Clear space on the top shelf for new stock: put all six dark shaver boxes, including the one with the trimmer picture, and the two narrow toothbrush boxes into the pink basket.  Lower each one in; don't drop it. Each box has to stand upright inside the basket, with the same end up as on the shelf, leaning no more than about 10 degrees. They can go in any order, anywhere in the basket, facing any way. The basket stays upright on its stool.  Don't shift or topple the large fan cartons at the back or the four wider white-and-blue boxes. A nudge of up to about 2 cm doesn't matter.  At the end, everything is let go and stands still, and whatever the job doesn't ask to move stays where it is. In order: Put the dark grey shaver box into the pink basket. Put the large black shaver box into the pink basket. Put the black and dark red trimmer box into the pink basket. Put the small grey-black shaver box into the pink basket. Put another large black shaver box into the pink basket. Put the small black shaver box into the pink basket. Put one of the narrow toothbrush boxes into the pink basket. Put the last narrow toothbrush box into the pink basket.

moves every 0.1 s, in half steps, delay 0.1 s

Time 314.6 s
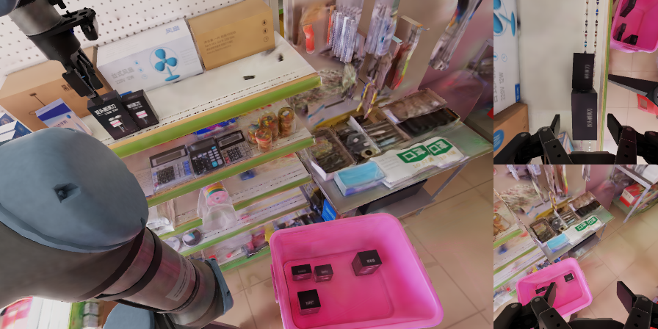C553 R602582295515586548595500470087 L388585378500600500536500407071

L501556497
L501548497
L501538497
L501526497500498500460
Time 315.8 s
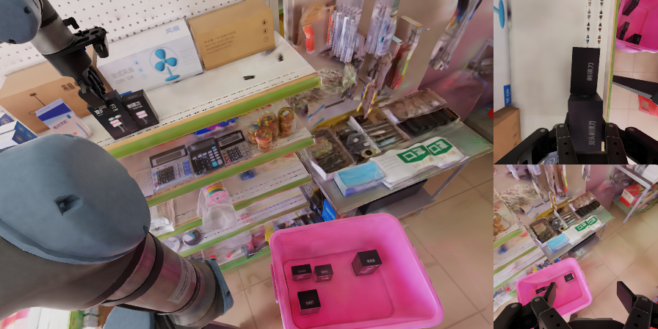C553 R602582295515586548595500470087 L388594378500600500538500407040

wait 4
L502492499
L502482499
L502462499
L500444500
L498440501
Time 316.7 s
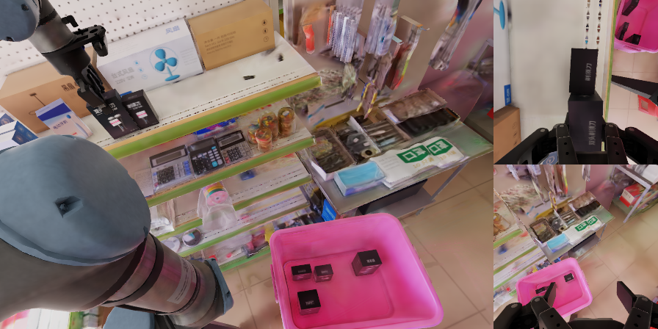C553 R602582295515586548595500470087 L388591377500600500538500407040

L499442503
L499456503
L499470503
L498482501
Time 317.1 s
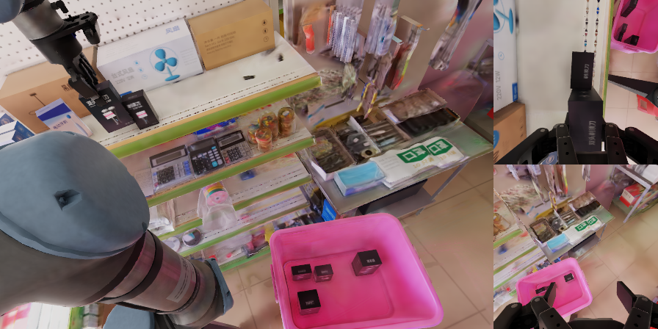C553 R602582295515586548595500470087 L388585377500600500538500407040

L498490501
L498496501
L500498500
hold
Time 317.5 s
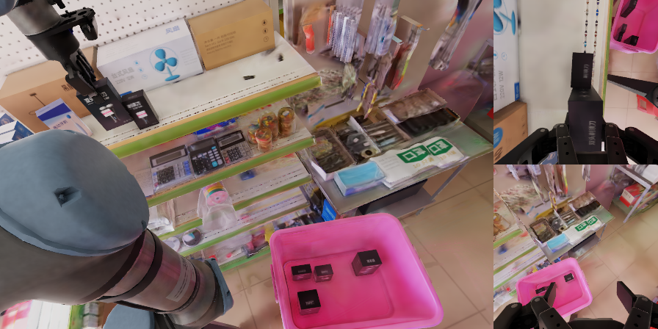C553 R602582295515586548595500470087 L388584377500600500538500407040

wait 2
L506500489
L509500476
L521498446
L532496421
L552498383
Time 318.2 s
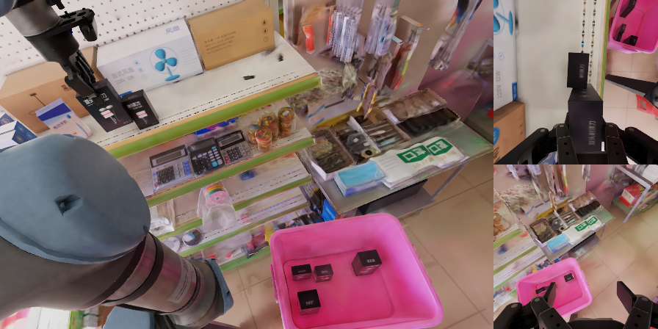C553 R602582295515586548595500470087 L390583374500600500538500407040

L568502356
L594520342
L615538334
L637566348500502500490
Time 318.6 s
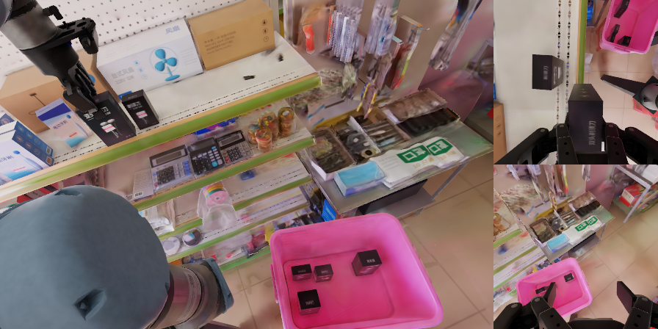C553 R602582295515586548595500470087 L398584357500600500538500407040

L654588362500504500490
L663608386
L670622405500506500490
L672634424500508500490
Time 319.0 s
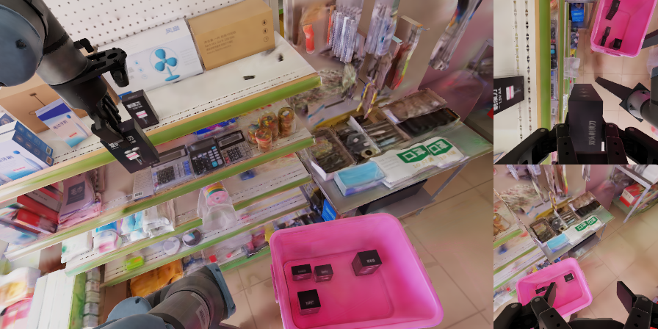C553 R602582295515586548595500470087 L417595341500600500536500407040

L674642439500508500490
L676648451500510500490
L676652460500510500490
L675654465500510500490
